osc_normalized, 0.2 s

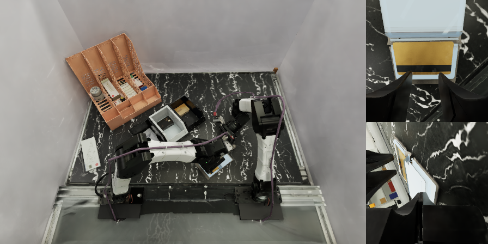R 229 -168 22, -48 70 -53, 34 -41 -85, 0. L 134 -89 37, 24 -33 -91, -81 -58 -1, 38. Camera -182 10 962, 51 1 -86, 0 -100 -2

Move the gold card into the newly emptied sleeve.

[0.000, 0.000, 0.000, 0.000, 0.000, 0.000, 1.00, 0.041, -0.067, 0.029, -0.013, 0.005, 0.009, -0.70]
